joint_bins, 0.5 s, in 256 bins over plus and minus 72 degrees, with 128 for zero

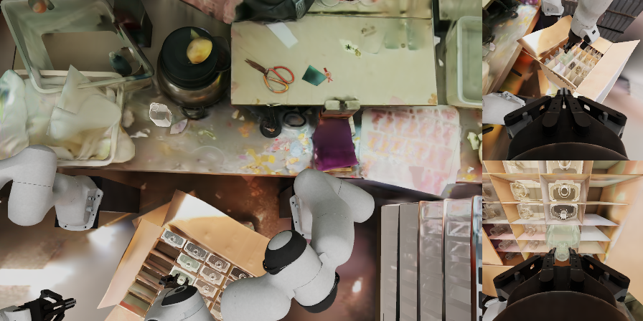R joints -22 -36 144 -106 12 124 -80, -314 27 81, 27 -6 -96, 44 89 7, 26. L joints -95 -78 -66 -145 -39 105 -100, -360 335 301, 13 -50 -85, -97 -26 0, 1. Camera -89 -187 1456, 17 1 -99, 4 -100 0

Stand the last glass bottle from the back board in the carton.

128 123 128 129 132 132 127 1 128 128 128 128 128 128 128 1
